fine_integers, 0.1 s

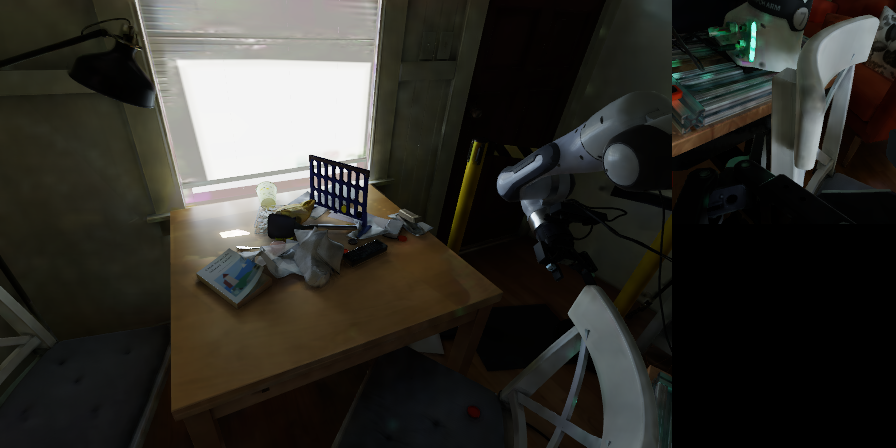R 287 -255 145, -61 74 -29, 70 67 23, 88. Camera 297 581 662, 59 -62 -52, -72 -69 2
28690,-25549,14537,-6015,-18464,-7667,8766

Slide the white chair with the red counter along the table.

29709,-26516,14448,-6096,-18267,-7683,8771
